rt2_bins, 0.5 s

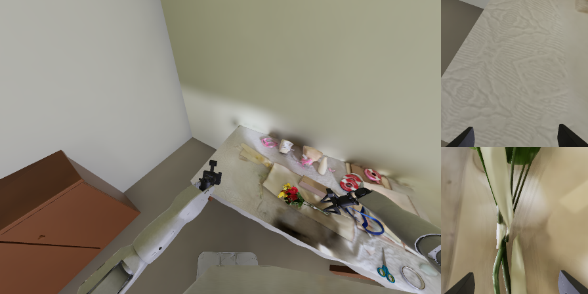R 405 -610 58, 0 55 -83, 88 -40 -26, 62. L 556 104 192, 69 -13 -71, -17 -98 0, 62. Base. Camera 158 60 909, 66 0 -75, 1 -100 0

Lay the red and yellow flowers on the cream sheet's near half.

0 127 109 177 128 128 128 78 128 128 128 128 128 128 76 128 128 128
